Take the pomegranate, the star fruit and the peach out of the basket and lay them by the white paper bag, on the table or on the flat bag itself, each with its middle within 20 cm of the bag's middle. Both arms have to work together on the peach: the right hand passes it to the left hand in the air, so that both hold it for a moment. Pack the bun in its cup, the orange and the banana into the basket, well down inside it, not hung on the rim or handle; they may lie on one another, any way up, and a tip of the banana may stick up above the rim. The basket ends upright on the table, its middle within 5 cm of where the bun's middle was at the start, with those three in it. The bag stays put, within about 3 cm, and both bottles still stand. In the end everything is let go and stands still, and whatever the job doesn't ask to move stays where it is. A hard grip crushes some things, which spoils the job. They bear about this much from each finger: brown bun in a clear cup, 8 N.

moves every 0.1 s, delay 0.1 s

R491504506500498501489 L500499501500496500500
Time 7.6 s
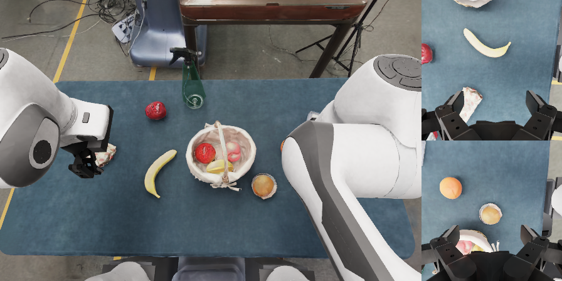C566 R555642296499600499495499400085e551555180 L429639302500600501499501400085e427555183

R482508512500496502489 L500498502500492500500
R471513519501494503493 L499497505500484500500
R462517525500492504500 L499496506500479499500
R458520528500491505500 L499496508500475499500
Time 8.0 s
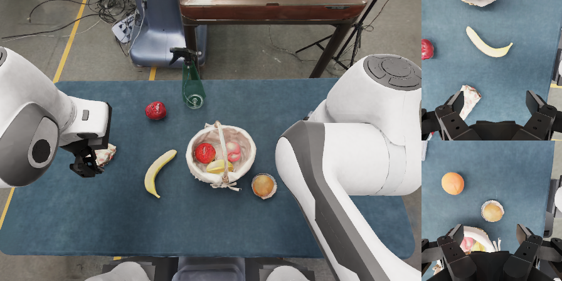C566 R549644300498600500499500400074e552554183 L428638303500600502510502401085e428555183

R457521530500491505500 L500496509500473499500
R458521530500491505500 L501496509500471499500
R459521530499491505500 L501496510500471498500
R459522530499490506500 L501496510500471498500
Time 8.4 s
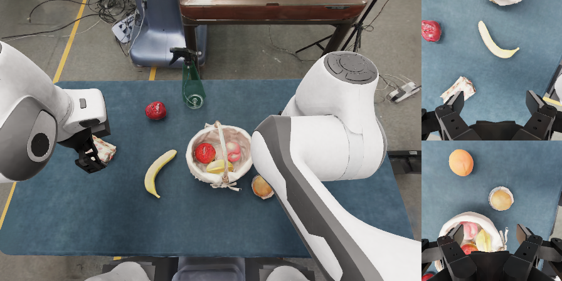C566 R538650307494600500508501400074e553550193 L428636305500600503537503407085e431555184

R459523530500490506500 L500496510500471498500
R460526529500490506500 L500496510500471498500
R460528528500490505500 L501496510500471498500
R463533524499491506500 L501496510500470498500
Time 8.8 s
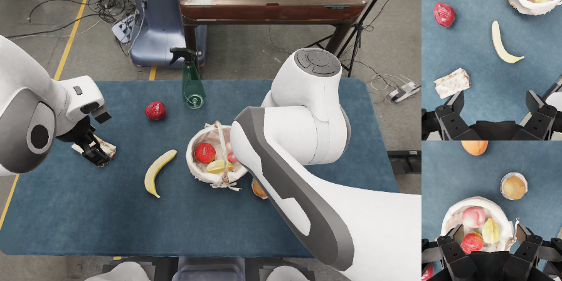C566 R528655314490599500516502401074e553548204 L427635307500600504558503419085e434554186

R466537522499492507500 L501496510500470498500
R473542518498494508500 L501496510500470499500
R479543515497496508500 L501496510500472499500
R486534511497498507500 L502497508500479499500
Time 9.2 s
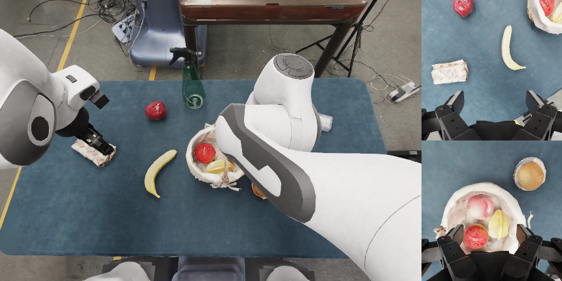C566 R518667319483599498523502403074e551547218 L427633310499600505581503442085e437554188

R489530510497499506500 L502498507500482498500
R491526509498499505500 L502499506500483498500
R491523509498499504500 L501499505499484498500
R492521508499500503500 L502499505499486498500
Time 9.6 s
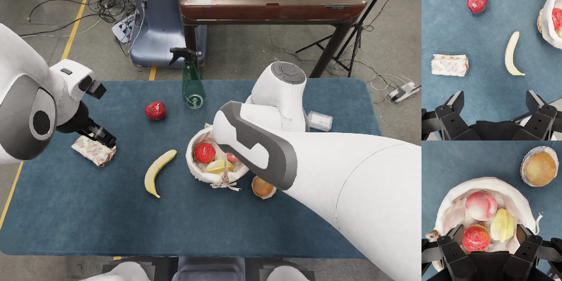C566 R516675320479598495523500403074e549548227 L427632311499600505590503456085e439553189

R493516507 L502499504499489498500
R494514506 L502499504499490498500
R495512505 L502499503499490499500
R495512505 L503499503499489499500
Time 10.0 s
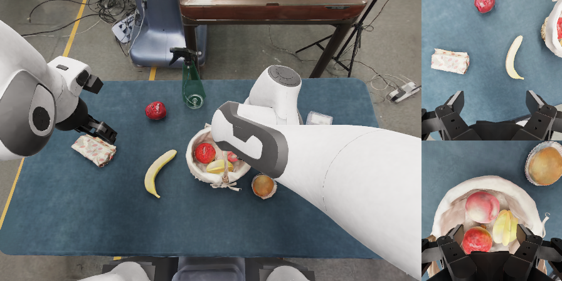C566 R515678321478597494523499403074e548549231 L426632313499600506594503465085e440553190

R495512505 L503499503499489499500
R495513505 L503499503499489498500
R496510504 L502499503499489498500
R496508504 L502499503499488498500
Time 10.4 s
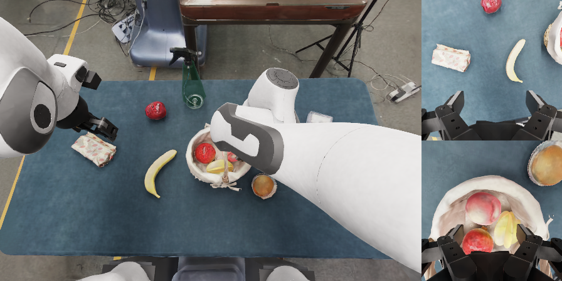C566 R515681322478597494523499403074e548549233 L426631313499600506596503474085e441553191

R497505503 L502500502499491498500
R497504503 L503500501499494499500
R497503503 L503501501499496499500
R497503503 L503501500499497499500
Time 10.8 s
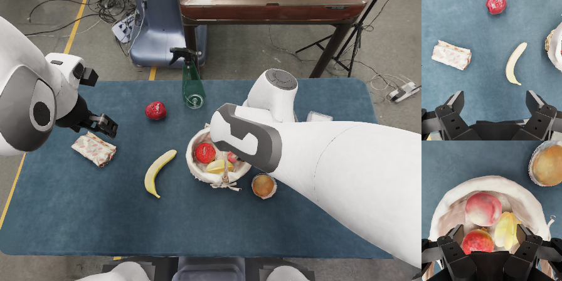C566 R515681322478597494523499403074e547550234 L426631314499600506598502479085e441553191

R498503502 L503501500499497499500
R499503502 L503501500
R500502501 L502501500
hold
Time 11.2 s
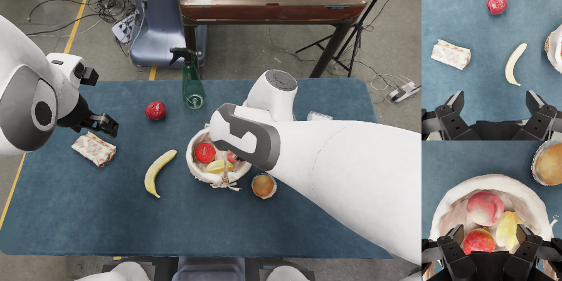C566 R514682323477597494523500403074e547550234 L427631314499600506598502481085e442553192

hold
hold
hold
hold
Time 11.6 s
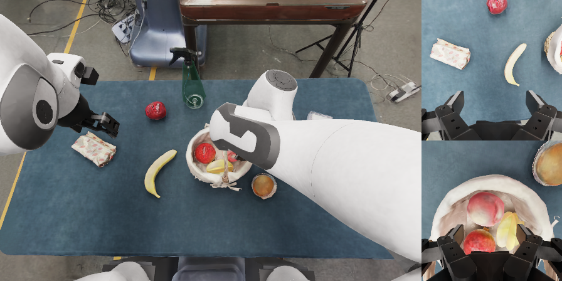C566 R514682323477597494523500403074e547550235 L427631314499600505598502482085e442553192

hold
hold
hold
R499502500500496499500
R498506500501493499500
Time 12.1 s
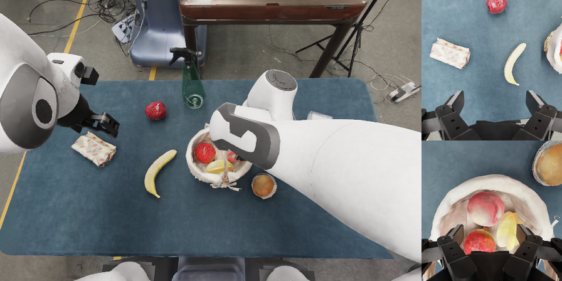C566 R514682323477597494523500403074e547550235 L427631314500600505598501482085e442553192

R497513501502490498500
R497520503502489497500
R498526504503492495500
R498527504503494494500
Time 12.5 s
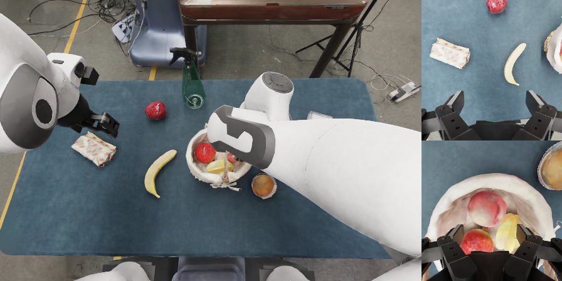C566 R513686323478597495532502405074e546551238 L427631314500600505598501482085e442553192

R499524503503496494500
R499521502503497494500
R500517501502498494500
R500514500502499494500
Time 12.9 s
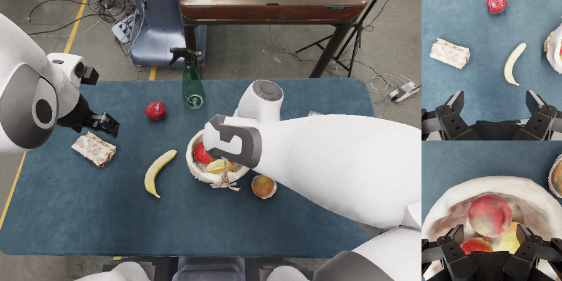C566 R512692324482598497536503407074e544552242 L427631314500600505598501482085e442553192

R500509499501500495500
R500509499502501495500
R501509499502501495500
R501510499502500495500
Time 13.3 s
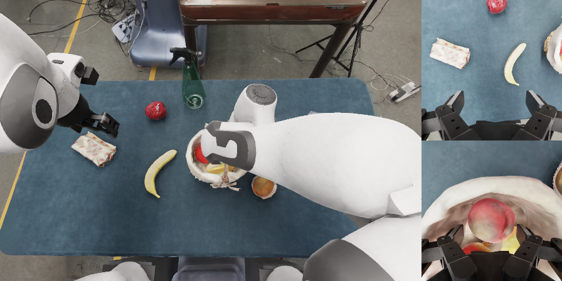C566 R512695325485599498536504407074e543553245 L427631314500600505598501482085e442553192

R501510498502500496500
R502509498501501496500
R503507498501501497500
R503506498
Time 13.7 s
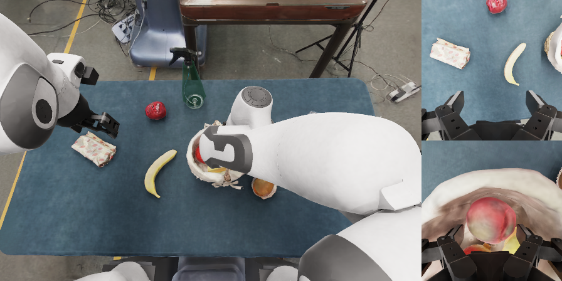C566 R512696325487599499537504407074e543554245 L427631314500600505598501482085e442553192

R503505498
R503504497501501498460
R503504497500501498460
R502503498500501499460
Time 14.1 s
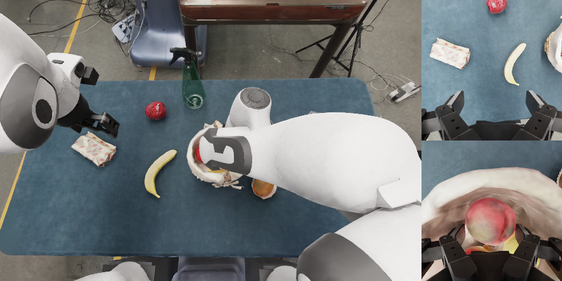C566 R512697325488599500536504407063e543554246 L427631314500600505598501482085e442553192

R502502498500500499460
R502502498500500499460
R502502498500500499460
R502503498
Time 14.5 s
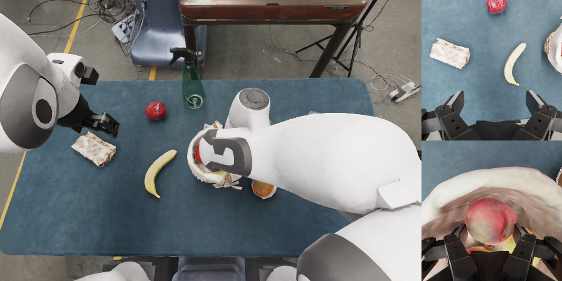C566 R512697325489599500536504407063e543554246 L427631314500600505598501482085e442553192

R502503498
R502503498
R502502498
R502502498
R502502498
R502502498
R502502498
R502502498
R502502498
R502502498
R502502498
R502494497498500503490
R503485496496501505490
R504477495494501507490 L508499499499500496500
R504468494493500509490 L515498499499499493500
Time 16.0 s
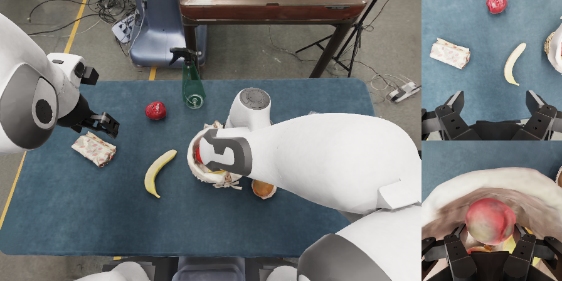C566 R512696325488599500535504406063e543554245 L427631314500600505598501482085e442553192

R503457494494500510490 L527496499498498487500
R502449493494499510490 L536493499498497483500
R501444491496499508490 L541491500498497480500
R502442490498498507490 L544491500498496479500
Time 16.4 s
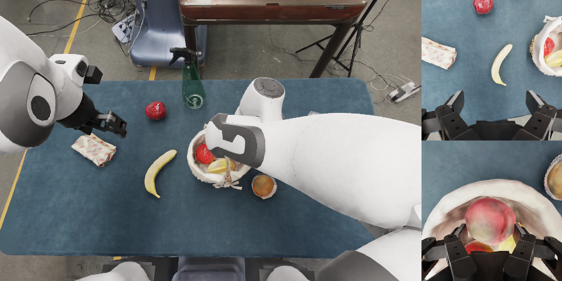C566 R515687324482598495532501405063e546551239 L436630313514599504598486485085e441553192

R504442489499498505490 L544491501497496478500
R507443487500498504490 L545491501496495478500
R511442487499499505490 L542492501496495479500
R515442487498500506490 L540493502496495480500
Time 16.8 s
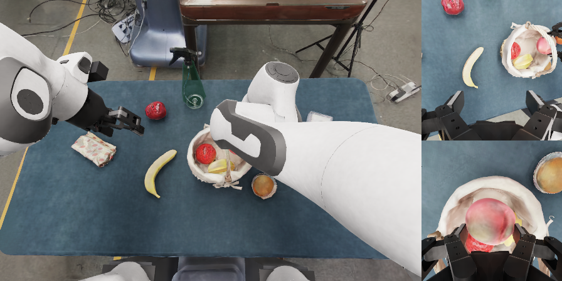C566 R516675324479598496532503405063e548549230 L449628312533594503594468488085e438553191

R514450488498500505490 L531496502496496484500
R511448489498501507490 L530497502496496484500
R507446488497501508490 L531498501496496483500
R503452489497501508490 L527499501497496485500
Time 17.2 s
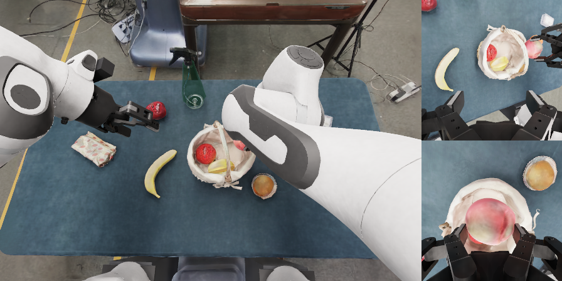C566 R520663323476597496529503404063e551547220 L459625312549587502587451492085e436552192

R497448488497502511490 L529499500496496485500
R490446486497503513490 L532499500496496484500
R489452486497502512490 L527500500497496486500
R482452484496504514490 L528500500496496485500
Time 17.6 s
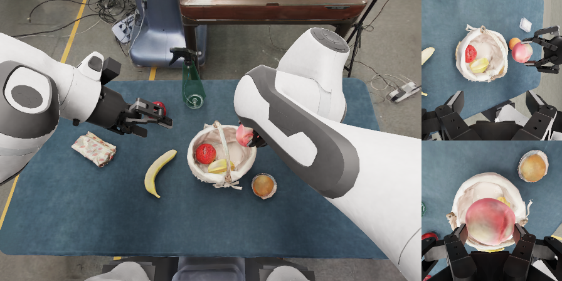C566 R520650321468595496525504403063e553547213 L470623311563577501577437495085e434552192

R475452481496505517490 L530500500497495484500
R478461483496504514490 L521501501497496488500
R475466483496505515490 L517503502498497490500
R471469482496506517490 L514503503499497492500
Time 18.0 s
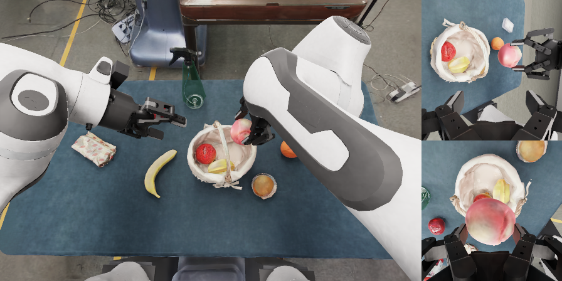C566 R516642319458590496519504402063e554547208 L478621310573568500568427499085e433552192

R466473480495507519490 L509503504499497494500
R465477478495506519490 L505505505500497496500
R473482479496504516490 L500506506500498498500
R476484479497503514490 L499506506
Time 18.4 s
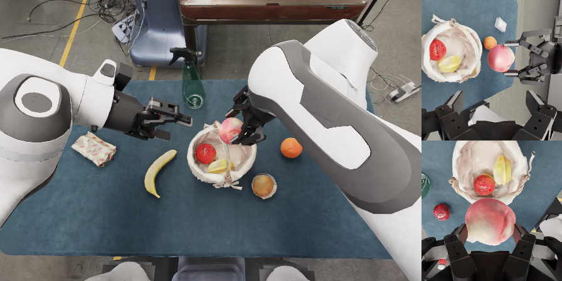C566 R507638317445583496510503401063e555548206 L481621309576565500565424501085e432552193

R478485481498503513490 L498506506
R478485482498503513490 L499506506
R480485484499503512490 L499506505
R483486486500502510490 L499505504
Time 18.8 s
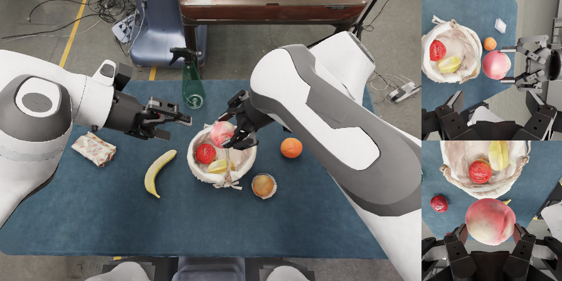C566 R503637315438578496506500400063e556548205 L481622310577564501564423502085e432551193

R485486487500502509490 L499503502
R485486488501502509490
R484486489501502509490
R485486490501502508490
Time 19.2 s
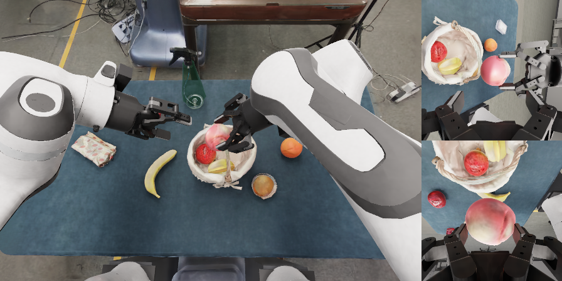C566 R500637313434575496504498400063e556548205 L480623311577564501564423502085e432551194

R488487491502501507490
R491487492502501506490
R493487492502500505490
R493486493502500505490
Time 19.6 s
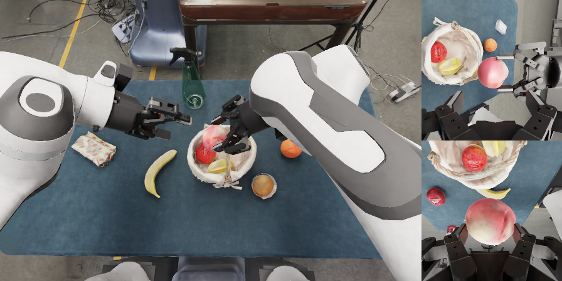C566 R499637313432574497502498400063e556548204 L480623311577564501564423502085e432551194

R493486493503500505490
R495488493502500504490
R497492494502499503490
R499496496
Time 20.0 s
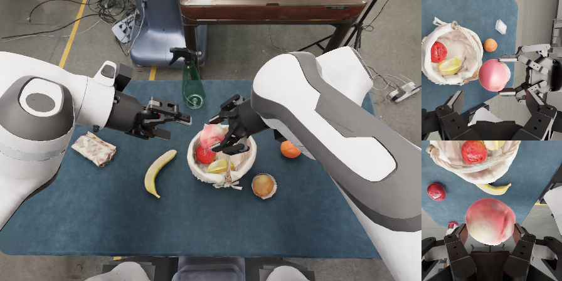C566 R497634312430571499501499400063e557548202 L480623311577564501564423502085e432551194

R500499498
hold
R500502501
hold
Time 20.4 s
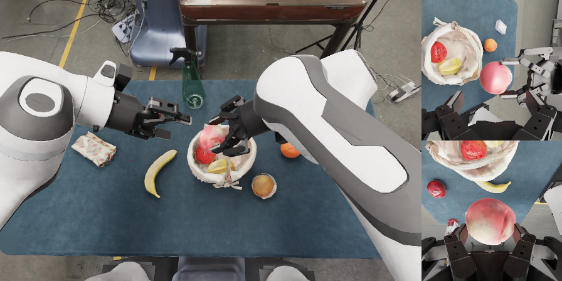C566 R497634311429571499502501400063e558549200 L480622311577564501564423501085e432551194

hold
hold
hold
hold
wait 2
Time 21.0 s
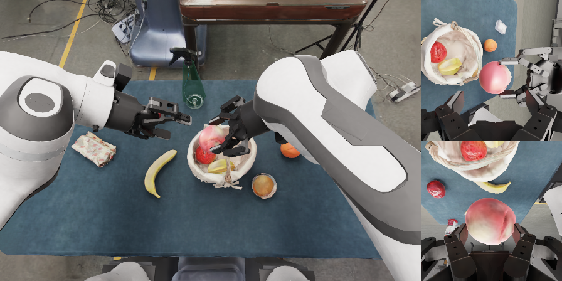C566 R497634311429571499502501400063e558549200 L480622311577564502564423501085e432551194

hold
R499498501
R499498502
R500498502
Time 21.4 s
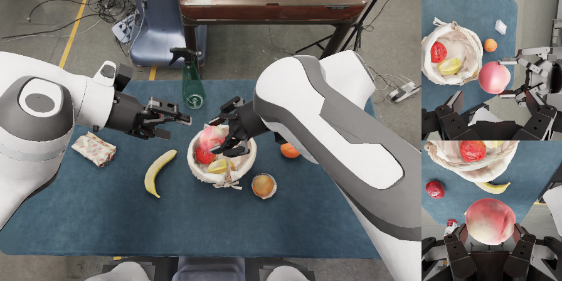C566 R497634311429571498503500400063e557549201 L480622311577564502564423501085e432551194

R500498501
hold
hold
hold
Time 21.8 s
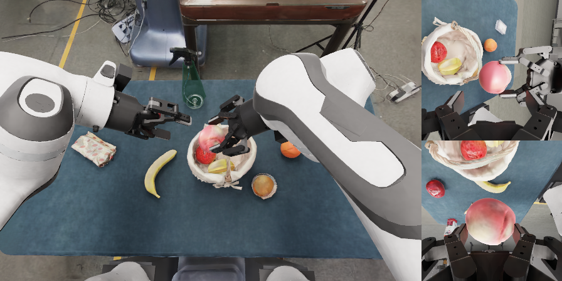C566 R497634311429570498503500400063e557548201 L480622311577564502564423501085e432551194

hold
L508506501
L517513501
L525520502
L530525503
L531527504
L528525505
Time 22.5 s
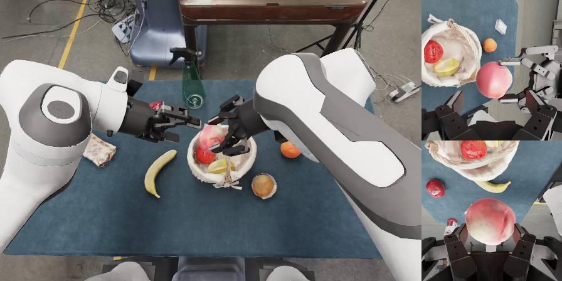C566 R497634311429570498503500400063e557548201 L487627310577564502564423502085e432551195

L522520505
L518517505
L515514505
L514512505
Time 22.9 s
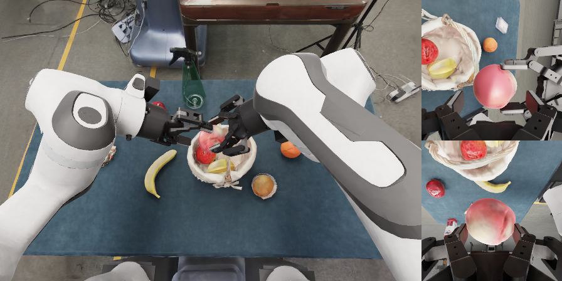C566 R497634311429570498503500400063e557548201 L493632310577564502564423503085e432550198

L513511504
L512510504
L512510504
L512510504
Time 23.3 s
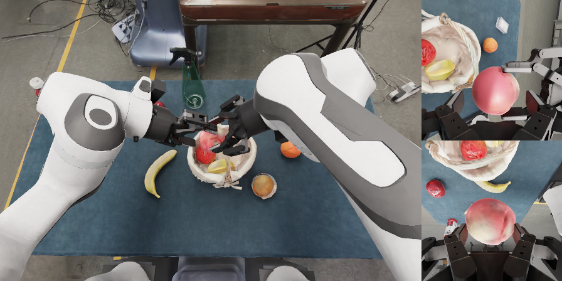C566 R497634311429570498503500400063e557548201 L495634311577564502564423503085e432550199

L512510503
L510508503
L508506503
L506505503
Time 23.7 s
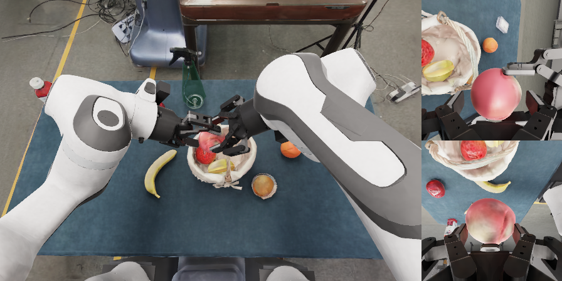C566 R497634311429570498503500400063e557548201 L497636311577564502564423503085e433549201

L505504503
L505503503501501500460
L505503503501501500460
L504502503500501500460
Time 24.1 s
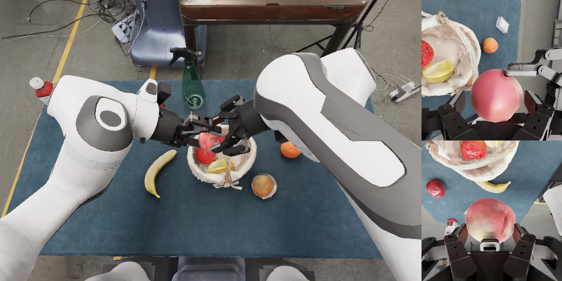C566 R497634311429570498503500400063e557548201 L498637311577564502564423502076e433549201

L502501502500500500460
L502501502500500500460
R499499500 L502501502500500500460
R498498499 L501501502500500500460
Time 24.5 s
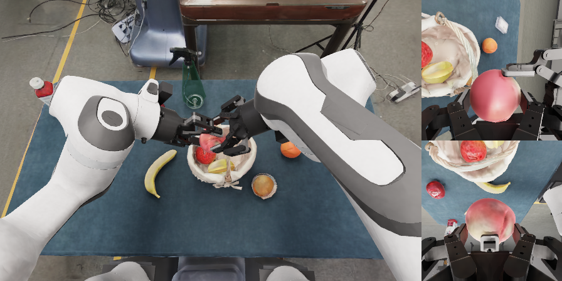C566 R497634311429571498502500400063e557548201 L498637311577564502564423502065e433549202

R498499499 L501501501
R498499499
R498499499
R498499499
R498499499
R498499499
R498498499
R498499499
R498498499
R498498499
R498498499
R498498499
R498498499500500500523
R498498499500500500523
R498498499500500500523
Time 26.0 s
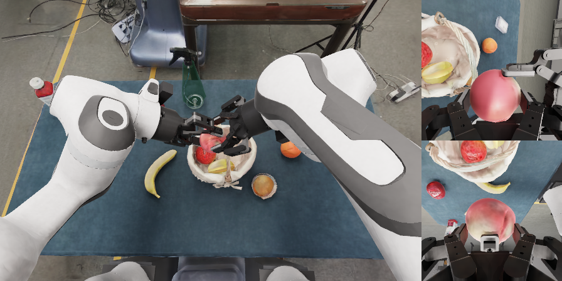C566 R497634311429571498502500400066e557548201 L498637311577564502564423502065e433549202

R499499500500500500516
R502501501500501500507 L500497501
R504502502 L499495501
R504503502 L499495501
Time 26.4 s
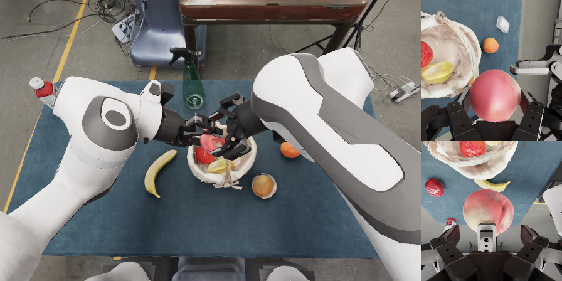C566 R496633311429571498504500400085e557549200 L499638311577564502564423502065e433549203

R504503502 L499496500
R504503502 L499497499
R504503502 L498498499
R503503501 L498498499
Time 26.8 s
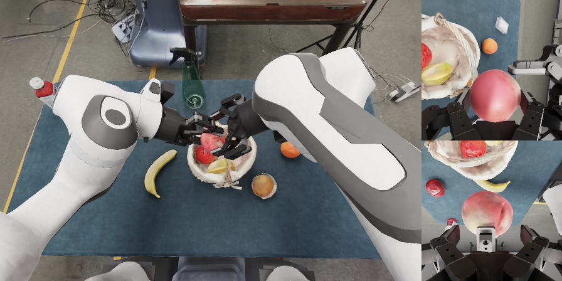C566 R496633311429571498503500400085e557549200 L499638312577564502564423502065e433549203

R502503501 L498498499
R509495500 L490491498
R517486501 L481485497
R529480502500500500495 L468483495500501504490
